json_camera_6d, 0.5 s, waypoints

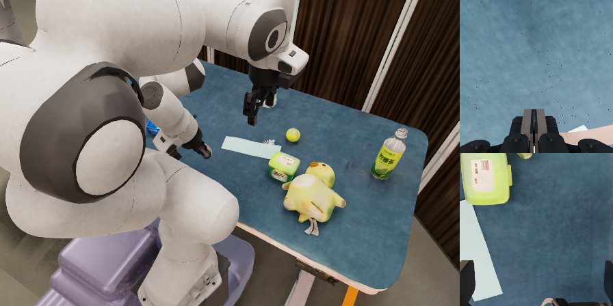R 80 -104 802, 0 68 74, -54 62 -57, 85. L -77 3 999, 33 42 84, -60 -59 54, 1. Camera 830, 0 -67 -74
{"right": {"position": [0.080, -0.104, 0.802], "rotation": [0.840, 0.403, -0.364, -0.543, 0.617, -0.570], "gripper": 0.085}, "left": {"position": [-0.077, 0.003, 0.999], "rotation": [-0.727, 0.684, -0.054, -0.599, -0.594, 0.536], "gripper": 0.001}}

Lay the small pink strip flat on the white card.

{"right": {"position": [0.080, -0.104, 0.802], "rotation": [0.840, 0.403, -0.364, -0.543, 0.617, -0.570], "gripper": 0.085}, "left": {"position": [-0.002, -0.056, 1.030], "rotation": [-0.625, 0.531, -0.572, -0.779, -0.385, 0.494], "gripper": 0.000}}
